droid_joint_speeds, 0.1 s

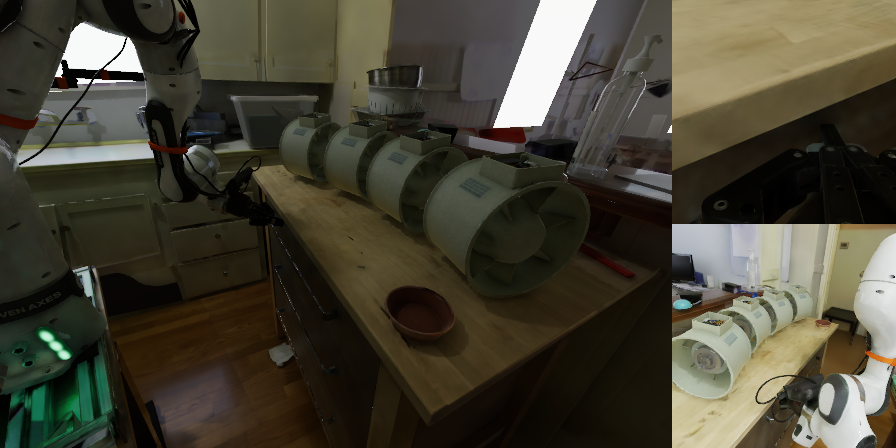R joints 9 32 24 -133 -101 105 -21, 530 99 -76, 65 -65 -39, -71 -71 -1, 0. Camera 141 -597 321, 60 66 -45, 75 -66 3

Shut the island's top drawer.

[-0.02, 0.01, 0.02, -0.01, -0.02, -0.02, 0.01, 1.00]
